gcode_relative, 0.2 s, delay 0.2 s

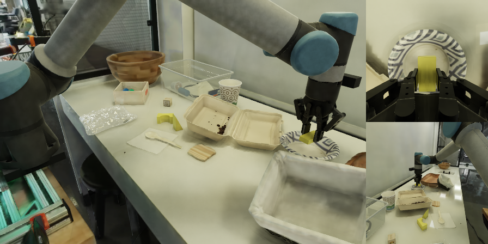R 596 -481 71, 0 0 -100, -23 -97 0, 27. Camera -61 -685 417, 59 67 -45, 74 -68 -3

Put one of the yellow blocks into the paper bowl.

G91 G1 X0.2 Y1.1 Z-10.9 A0.0 B0.0 C0.0 S15.0
